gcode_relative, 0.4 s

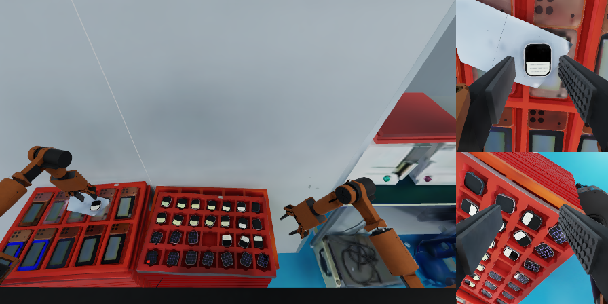R 431 -227 122, 18 25 -95, -85 -44 -28, 54. L 552 596 125, 15 6 -99, 16 -99 -3, 43. Base. Camera 55 1 926, 69 0 -72, 0 -100 0

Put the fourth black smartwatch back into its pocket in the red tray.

T1 G91 G1 X0.0 Y0.0 Z0.0 A0.0 B0.0 C0.0 S55.1
T2 G91 G1 X-0.9 Y-0.4 Z-24.0 A-0.6 B1.0 C0.0 S44.2
